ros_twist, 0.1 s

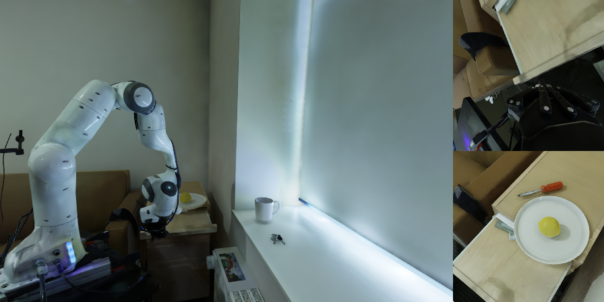R 379 51 2, 10 52 -85, 38 -81 -45, 0. Camera -214 -848 562, 79 60 -13, 61 -79 0

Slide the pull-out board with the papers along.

twist: {linear: {x: 0.048, y: 0.064, z: -0.002}, angular: {x: 0.00, y: 0.01, z: -0.03}}
gripper: {position: 0.000}
